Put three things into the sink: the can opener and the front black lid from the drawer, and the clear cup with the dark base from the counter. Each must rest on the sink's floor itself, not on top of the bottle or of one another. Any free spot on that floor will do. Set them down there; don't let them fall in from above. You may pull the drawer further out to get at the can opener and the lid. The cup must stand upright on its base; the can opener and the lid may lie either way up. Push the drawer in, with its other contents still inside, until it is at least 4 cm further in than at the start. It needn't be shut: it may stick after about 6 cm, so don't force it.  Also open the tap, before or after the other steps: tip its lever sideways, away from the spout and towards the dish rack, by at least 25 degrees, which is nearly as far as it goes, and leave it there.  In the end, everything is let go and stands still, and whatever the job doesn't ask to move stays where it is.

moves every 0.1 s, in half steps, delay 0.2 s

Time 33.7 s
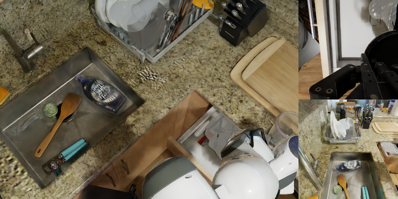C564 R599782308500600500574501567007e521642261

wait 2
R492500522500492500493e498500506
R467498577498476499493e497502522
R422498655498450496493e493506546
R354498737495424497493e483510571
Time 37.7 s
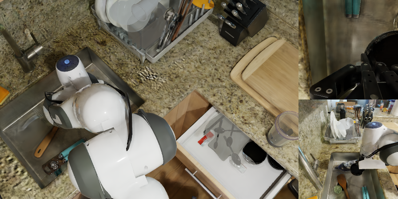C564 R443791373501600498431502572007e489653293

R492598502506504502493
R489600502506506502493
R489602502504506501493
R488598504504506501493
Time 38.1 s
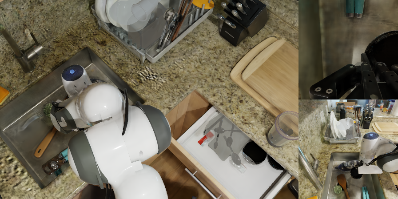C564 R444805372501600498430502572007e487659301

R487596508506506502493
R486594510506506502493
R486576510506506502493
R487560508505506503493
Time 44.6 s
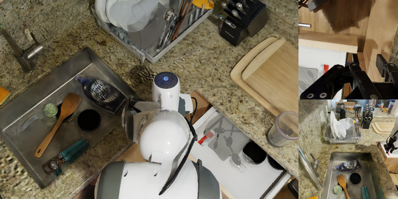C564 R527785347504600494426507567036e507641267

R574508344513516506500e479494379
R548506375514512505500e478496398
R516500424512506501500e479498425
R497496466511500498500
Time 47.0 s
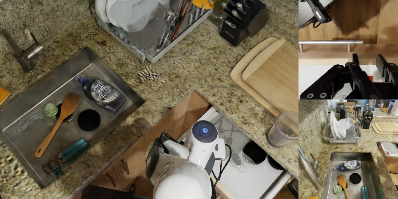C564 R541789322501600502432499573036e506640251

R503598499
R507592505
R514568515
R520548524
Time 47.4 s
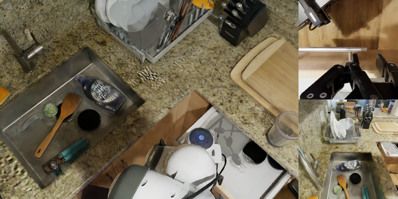C564 R540802321501600501432500573036e512641265

R528528534
R533516540
R545510551
R555508555
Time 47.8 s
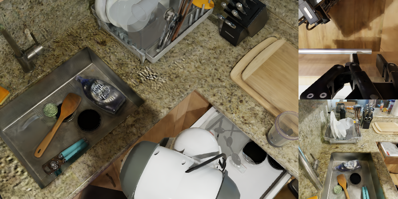C564 R544807324501600501431500573036e516644276

R566506563
R575506571
R580506575
R581506576
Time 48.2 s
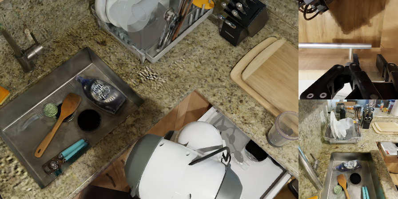C564 R549807329501600500431501572036e518646279

R573506570
R565506564
R553506554
R544506545
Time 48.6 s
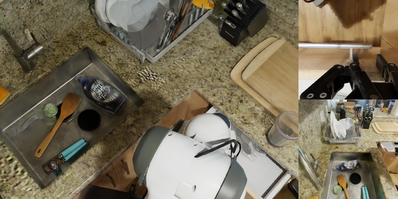C564 R558807337502600501431501572036e521648284

R531506533
R520504524
R513504516499504504500
R508502513499504504500
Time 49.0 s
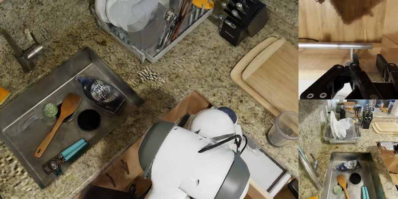C564 R563808341502600501431501572036e523650286

R503484507
R499466502
R507430497
R515394493
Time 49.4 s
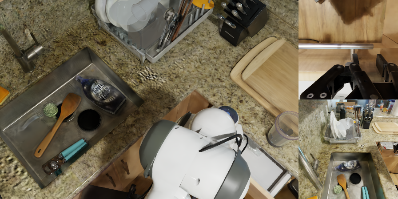C564 R563808341501600500432501573036e523649285

R535362492
R551342494
R557336491
R556342485
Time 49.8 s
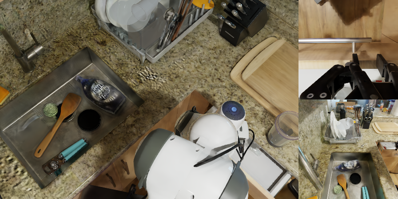C564 R569791342500600501433500574036e519645275

R553350486
R553356486
R558360489
R564364491
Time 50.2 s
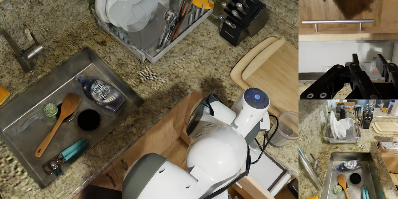C564 R577771342500600502433499574036e515641264

R578376500494498501500
R591388509494498501500
R596418520493498500500
R597446528493498500500
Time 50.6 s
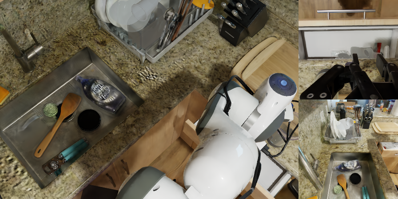C564 R587752342500600503433498574036e514640259

R594472536492498502500
R588492539493498503500
R578502539493500503500
R564506537495500504500
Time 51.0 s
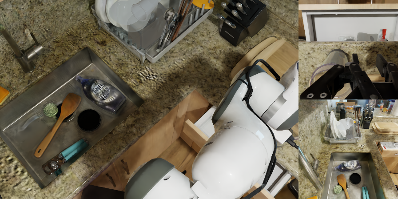C564 R601744346502600502432500573036e518642264

R551504532497500505500
R539502527497500505500
R525500520498500506500
R520498516498500506500
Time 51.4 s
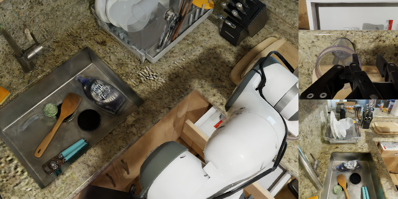C564 R610744350502600501432501573036e523644271

R515498513498500506500
R515498513
R515500513
R515500513
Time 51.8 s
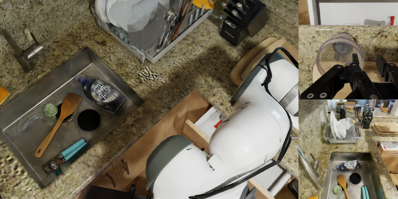C564 R613744352502600501432501573036e525646274

R515502513
R510500510
R504500508
R501500506
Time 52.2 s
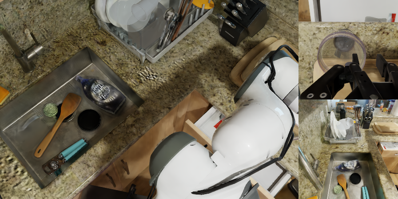C564 R616744353502600500432501573036e527647276

R498498503
R496498502
R496498502
hold
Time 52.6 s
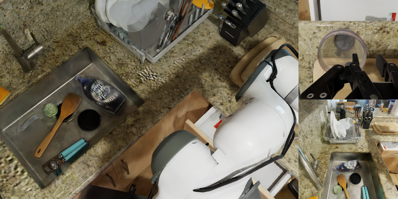C564 R616744353501600500432501573036e528647277

hold
hold
hold
hold
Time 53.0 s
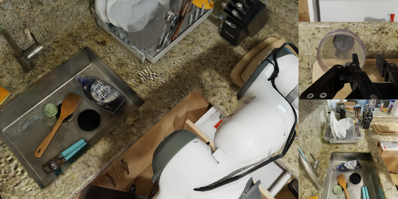C564 R616744354500600500432500573036e528648278

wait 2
R506518509
R512536518
R513554516
R516564516
R515560513
R512550511
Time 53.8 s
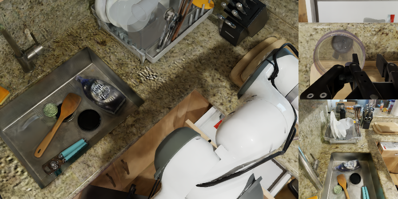C564 R616750355498600499432500573036e530649280

R509530508
R505514506
R504504505503500495500
R505500503503500495500
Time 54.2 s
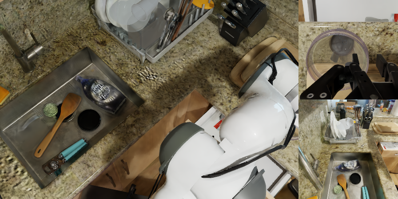C564 R617756355498600498432500573036e532651283

R505500503503500495464
R505500503503500495464
R502500501503500495467
R498502499502500497477
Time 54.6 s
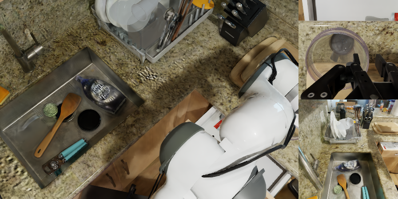C564 R618756356499600499432500573024e532651283

R495502497501500498486
R493502495500500500494
R492502494500500500494
R492502494500500500495
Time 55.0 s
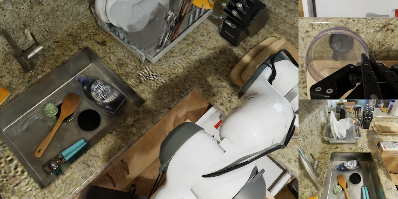C564 R618756357500600500432500573006e531651282

R493502495
R493502495
R497502498
hold
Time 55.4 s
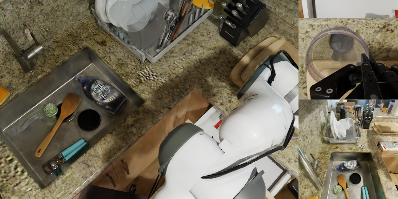C564 R618756356500600501432500573006e531650282

R500486500
R500470500
R488444496
R476418496
R468410493
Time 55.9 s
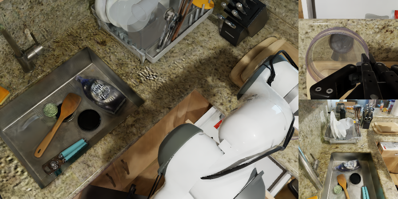C564 R617755356500600501432500573006e530650281

R467414492
R478438490
R487462491496504499495
R497480491496506499495
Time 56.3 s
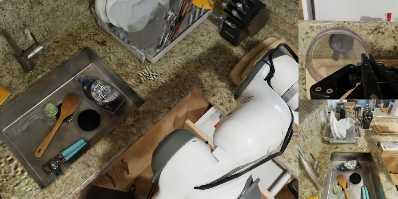C564 R613745356500600502430498572006e527647277

R500488493494506498495
R502488494494506498495
R503486495494504498495
R504484498
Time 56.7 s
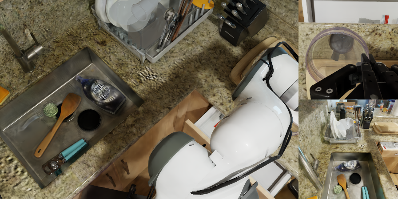C564 R612744355500600501431499572006e526646276

R504484501
R505488503
R505492503
R505498503
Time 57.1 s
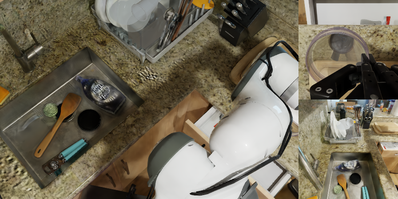C564 R611742355500600500432500573006e526646276

R503502502
R503504502
R504506501
R504506501
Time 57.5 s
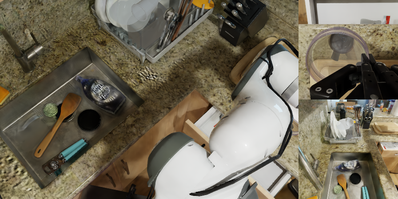C564 R612742355500600500432500573006e526646276

R504506501
R503504502
R503502502
hold
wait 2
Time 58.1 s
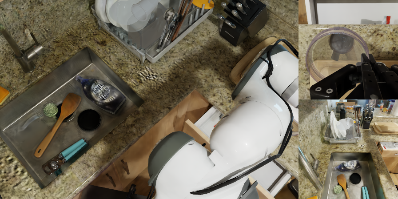C564 R612742355500600499432501573006e526647276

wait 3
R478502518502494501495e493498500
R413504566502476501495e479496502
R310508627503448502495e455490505
R326506611503452502495e460490502
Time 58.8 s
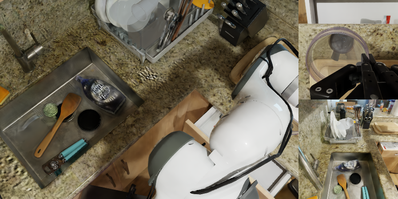C564 R610742357500600499431501572006e525647277

R235508633504430505495e439484494
R310504575503450502495e454484483
R215504582505426503495e434480472
R290502544506444502495e452480467
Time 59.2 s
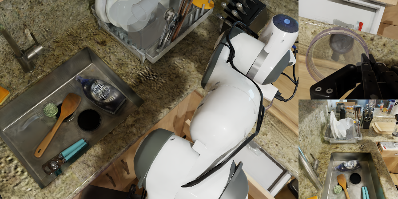C564 R573744381498600499411499546006e518646280

R184504542506418502495e433478456
R270502516507438500495e452480457
R177506496507416500495e438478445
R272504481506438499495e459482450
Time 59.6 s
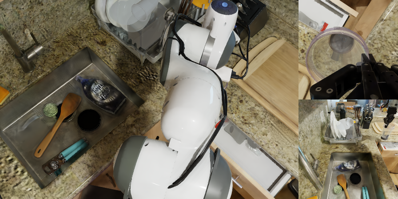C564 R537744390497600498402497517006e511645279

R200508448506416499495e450480439
R297506450507438497495e469484447
R246508414508424498495e463484433
R234510385508418498495e465484425
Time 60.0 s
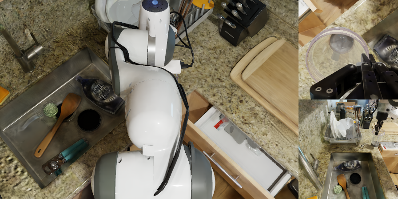C564 R493745388498600497402497481006e503643275

R305506402508436498495e475486434
R331506396508440498495e481486436
R400504419508456498495e491490445
R451504447508470498495e498492457
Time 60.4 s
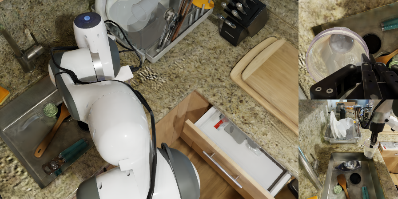C564 R456746374499600497414498450006e498642270

R486504471507482500495
R507504486507490500495
R515504493506494502495
R513502495506496502495
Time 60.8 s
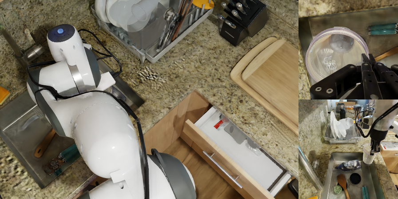C564 R449747368500600497420499440006e496641267

R512502494506496502495
R510500492
R507500493
R503498495
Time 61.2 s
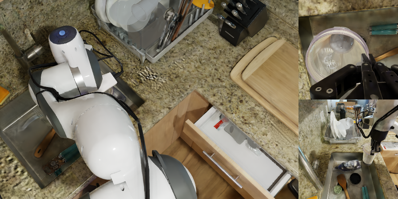C564 R450747368500600499421499439006e497641265

hold
hold
R496502502
R494502501
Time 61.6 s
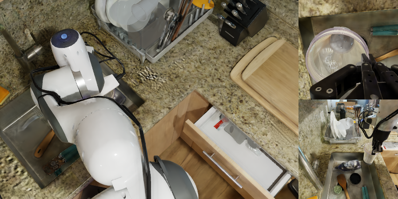C564 R451747367500600501421500439006e497641263

R496502502
R496502502
R496502502
R496502502
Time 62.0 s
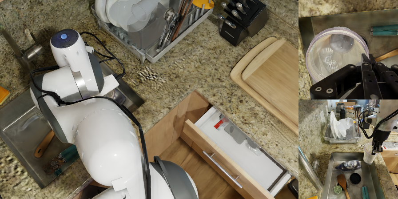C564 R451747367500600501421500439006e497641264

R496502502
R496522502
R496540502
R497568501
R498590499
R501594498
R501598498
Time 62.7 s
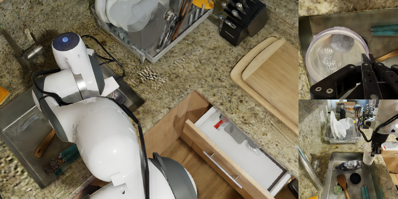C564 R450754367499600500421500439006e496642267

R503596499
R504598501
R504570501
R506572502
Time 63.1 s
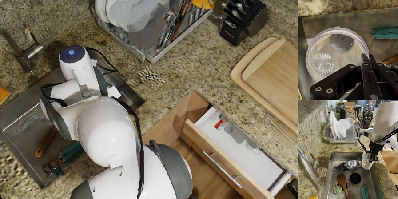C564 R450768367498600499421498438006e495643273

R506576502
R506586502
R504594501
R504596501501504496495
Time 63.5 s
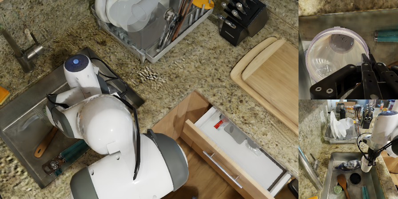C564 R450779367498600500422498438006e494646280

R503578502501504496495
R505558503501504496495
R507540505501504496495
R505530506503504495495
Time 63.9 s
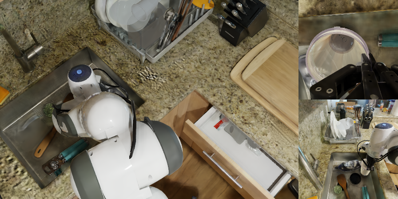C564 R450791366498600499422498438006e492649287

R505518506503504495495
R505512506503502495495
R504506505
R504504505
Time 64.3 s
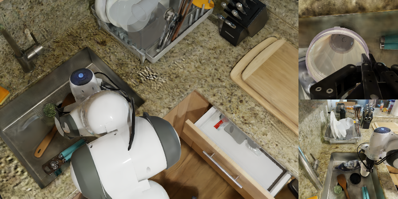C564 R450795366498600499422498438006e492651290

R504502505501504496525
R504502505501504496525
R502502504501502496523
R501502503499502497514
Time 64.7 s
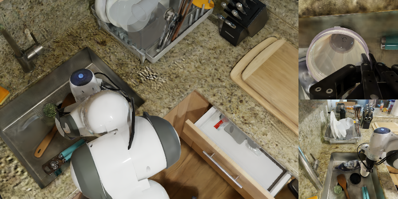C564 R451795367499600500421499438016e492651290

R499502502501502498505
hold
hold
hold
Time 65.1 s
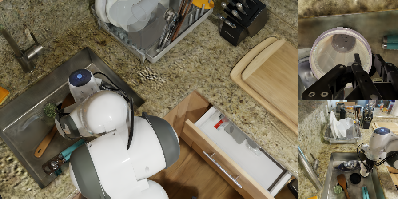C564 R451795367500600500421500439031e491651290

hold
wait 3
R500488500500498500540
R500476500500498500540
R499452497500498500538
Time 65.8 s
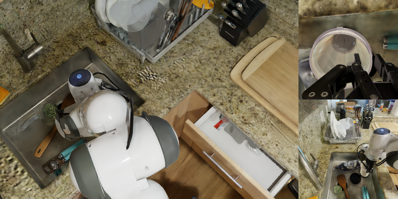C564 R451795367500600500421500439033e491651290

R501432496498498499528
R502426489497498501519
R503426485496498499510
R502446480
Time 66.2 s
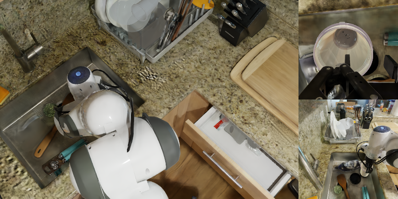C564 R451790369501600502421502439069e492650288

R500464478
R500480478493498503500
R500488478493498503500
R500490478493498503500
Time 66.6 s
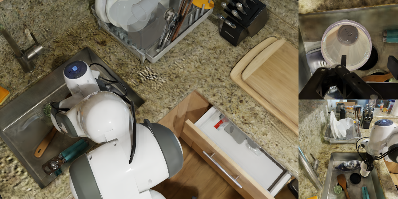C564 R451784370501600502421503439071e492648284

R500490478493498503500
R500490483
R504490488
R505492493
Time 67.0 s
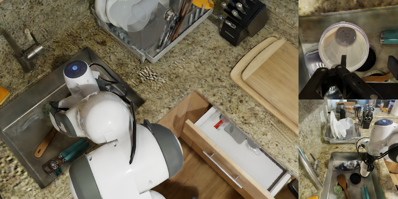C564 R450784368501600500421500439071e493647284

R506498495
R503502495
R502504497
hold
